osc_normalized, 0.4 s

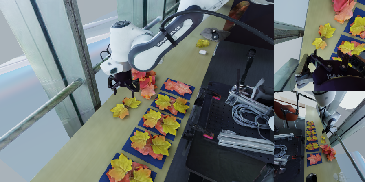R 679 177 131, 0 1 -100, -95 -31 0, 86. Camera 345 637 682, 37 -64 -68, -87 -50 0

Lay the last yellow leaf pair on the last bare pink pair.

[0.034, 0.152, -0.165, -0.013, -0.007, 0.015, -0.92]
